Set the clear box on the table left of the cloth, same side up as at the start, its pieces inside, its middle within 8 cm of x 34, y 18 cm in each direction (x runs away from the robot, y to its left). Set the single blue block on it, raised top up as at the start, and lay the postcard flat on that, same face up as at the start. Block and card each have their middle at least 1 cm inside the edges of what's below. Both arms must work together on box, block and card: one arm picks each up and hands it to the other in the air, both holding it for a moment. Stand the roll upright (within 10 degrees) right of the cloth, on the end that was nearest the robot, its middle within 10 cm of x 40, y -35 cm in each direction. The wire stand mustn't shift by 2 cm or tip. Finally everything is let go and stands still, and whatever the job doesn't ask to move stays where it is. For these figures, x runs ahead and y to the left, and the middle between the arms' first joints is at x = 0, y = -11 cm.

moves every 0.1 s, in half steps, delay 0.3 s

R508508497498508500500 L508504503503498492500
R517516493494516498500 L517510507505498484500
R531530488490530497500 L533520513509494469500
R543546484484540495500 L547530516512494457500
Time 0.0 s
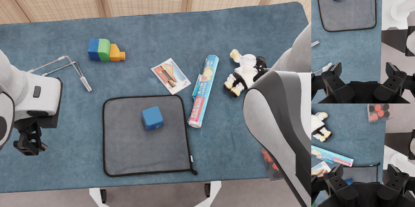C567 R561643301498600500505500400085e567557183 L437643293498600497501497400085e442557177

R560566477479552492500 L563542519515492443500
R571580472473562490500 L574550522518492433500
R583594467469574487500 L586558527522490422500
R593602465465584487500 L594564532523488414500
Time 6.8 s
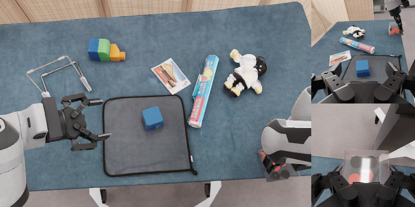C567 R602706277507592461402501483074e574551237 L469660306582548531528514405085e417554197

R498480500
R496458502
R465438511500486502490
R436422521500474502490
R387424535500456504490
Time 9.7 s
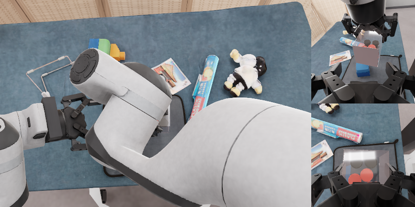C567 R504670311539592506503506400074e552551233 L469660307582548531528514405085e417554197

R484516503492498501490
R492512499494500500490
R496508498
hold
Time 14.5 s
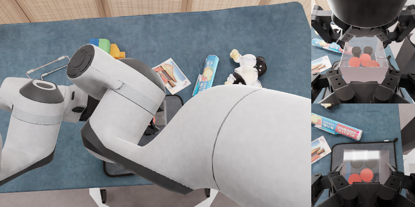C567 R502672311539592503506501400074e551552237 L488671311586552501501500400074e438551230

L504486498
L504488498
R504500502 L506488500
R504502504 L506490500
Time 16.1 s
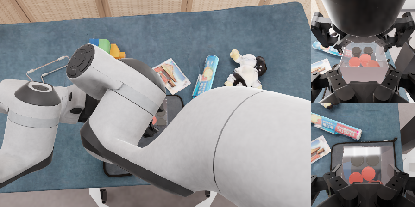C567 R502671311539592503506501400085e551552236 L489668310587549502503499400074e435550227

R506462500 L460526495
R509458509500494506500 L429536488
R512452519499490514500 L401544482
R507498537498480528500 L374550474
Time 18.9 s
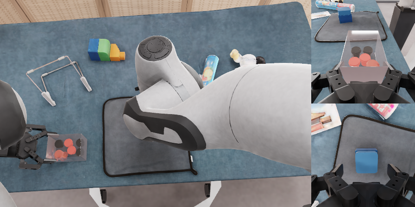C567 R500690325499600501532501405085e554555248 L421705296586552504505500400074e432575272

hold
hold
hold
hold
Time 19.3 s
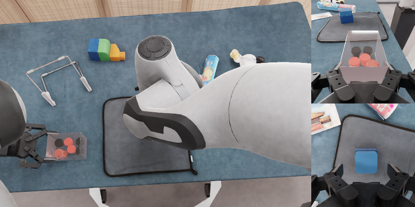C567 R500690324500600500532501405085e553555248 L420706297586550505505500400074e431576272

hold
R502520500 L500500500500500500514
R502540502 L500500500500500500511
R502564502500498500500 L500500500500500500511
R502582506 L500500500500500500507
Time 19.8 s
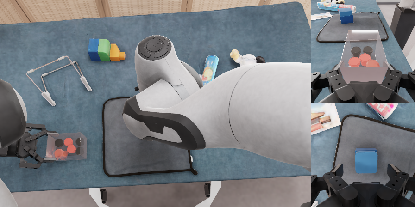C567 R500691324500600500533500405085e553556249 L420706297586550505505500400074e431576273

R501588508 L494482500
R501588510 L490464499
R499580510 L486428499
R497572512 L480398496
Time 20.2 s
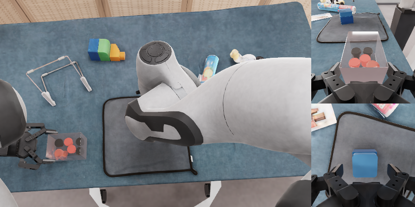C567 R501699324499600498534499406085e552558255 L421705297587550505505500400085e431575272

R495556512506502498500 L520374502
R493540511506502498500 L561362509
R493522511506502500500 L609366515e513374314
R493508511508502501500 L644376512e501380291
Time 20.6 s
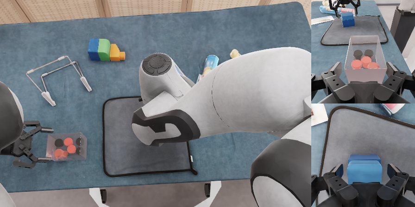C567 R502711323500600497534498406085e551563262 L418698298587550505505501400085e432571267

R495502512508500501460 L656386507
R497498510508500499460 L656390503
R497498508506502498460 L643400498
R497498508506502500460 L629408497
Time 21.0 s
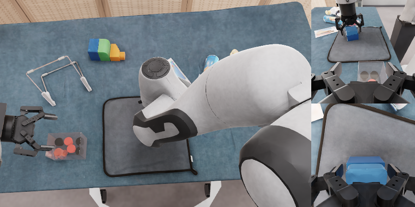C567 R501714324500600497534498406083e550565265 L432681305587550504505500400085e434559250

R500500506506502500460 L603424492
R500500504504500500460 L583440489
R502502498502500500460 L555460484
R502502496 L538474483
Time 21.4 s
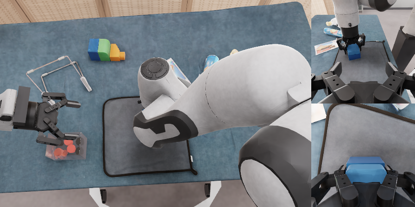C567 R500713325500600500534500406059e549565265 L452667308587549505505501400085e431551230

R503480492 L522486482
R503456490 L514494481
R492418479500506500490 L509498483
R481382466500512500490 L507498483
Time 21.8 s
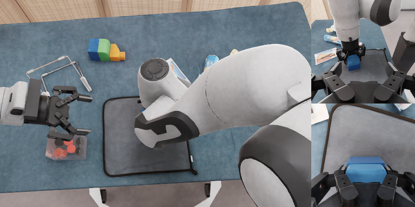C567 R500714325500600501534501406059e550565265 L459662309587548505505501400085e429550222

R461350443498522500490 L507498483
R446332421498530498490 L507498483
R443332409498532498490 L507494485
R444342405498532498490 L505492488
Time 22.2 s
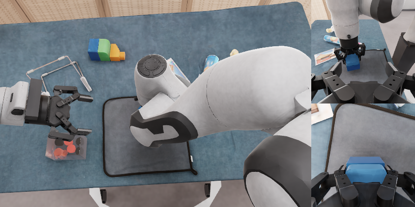C567 R496704325499600501530501404059e550561258 L459663309587549505505501400085e429550220

R455370414498528498490 L502490494
R466394425498524498490 L500494498
R483428442496518500490
R492450455496514500490 L498502502
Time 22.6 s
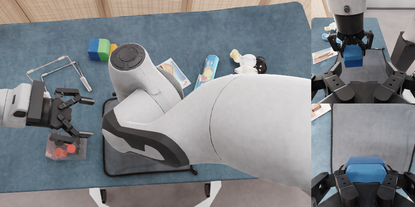C567 R485682315499600502514502401059e551554243 L460662307586550505505500400085e427550218

R501470468494508500490 L496506502
R504482474494506500490 L496506502
R506486476494502500490 L496506502
R504486476494502502490 L496506502
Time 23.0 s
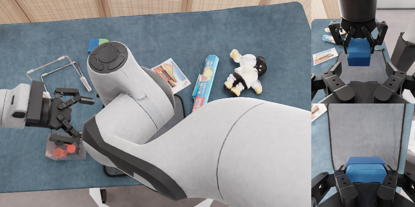C567 R481674311500600503507503400059e552551234 L460661306587550505505501400085e427550216

R504486478494502502490 L496506502
R504486478494502502490 L496506502
R506486480 L496506502
R505486486 L496506502
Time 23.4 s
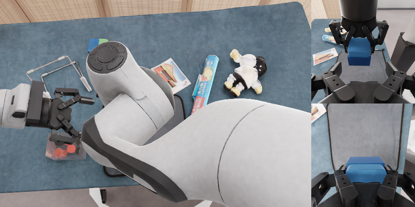C567 R481674310500600502506502400059e552551233 L460661306587550505505501400085e427550216

R505490492 L496506502
R506496498 L498504502
R508504501
R506506500
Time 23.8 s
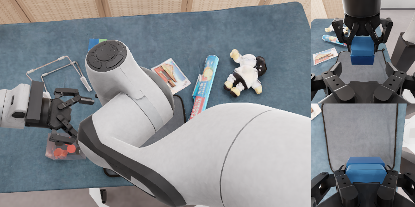C567 R481672307500600500505500400059e552551232 L460662306586550505506501400085e427550216

R502506502
R498504502 L500498504
R496502502
R494500503
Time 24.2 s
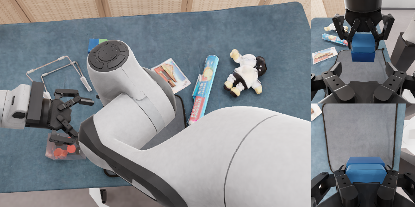C567 R482672307500600500506500400059e552551231 L460662306586550505506500400085e427550216

R496500504
R496500504
R496500504
R496502504
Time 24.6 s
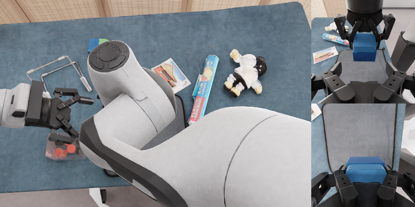C567 R482672307500600500506500400059e552551231 L460662307586551505506500400085e427550217

hold
hold
hold
L520506502
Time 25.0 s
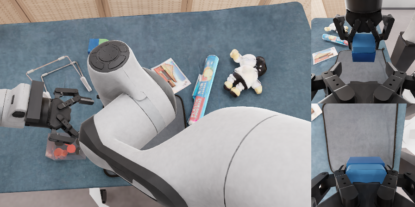C567 R482672307500600501506501400059e552551231 L460662307586550505505500400085e427550217

L540514503500504500500
L558524505
L570532508
L570540508
L566544505
L552538502
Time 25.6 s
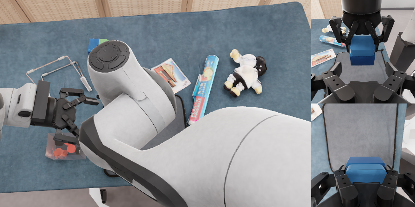C567 R482672307500600501506501400059e552551231 L466663307587550502502500400085e429550219

L538530501
L522520502
L512510503502494500500
L506506502502494500460
